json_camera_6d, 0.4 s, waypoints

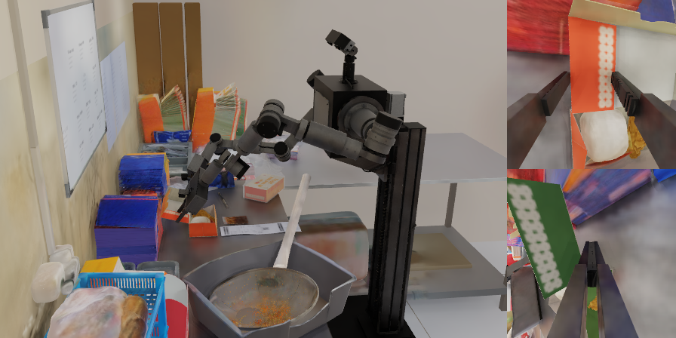R -278 122 2054, -39 81 -44, -1 47 88, 0. L -267 165 1882, -55 67 50, 0 -60 80, 46. Camera 885, 0 -94 -34
{"right": {"position": [-0.278, 0.122, 2.054], "rotation": [-0.921, -0.351, 0.171, -0.015, 0.470, 0.882], "gripper": 0.000}, "left": {"position": [-0.267, 0.165, 1.882], "rotation": [-0.836, -0.440, -0.327, 0.004, -0.600, 0.800], "gripper": 0.046}}

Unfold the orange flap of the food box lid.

{"right": {"position": [-0.278, 0.122, 2.054], "rotation": [-0.921, -0.350, 0.172, -0.014, 0.470, 0.882], "gripper": 0.000}, "left": {"position": [-0.265, 0.166, 1.881], "rotation": [-0.838, -0.434, -0.330, -0.001, -0.603, 0.797], "gripper": 0.043}}
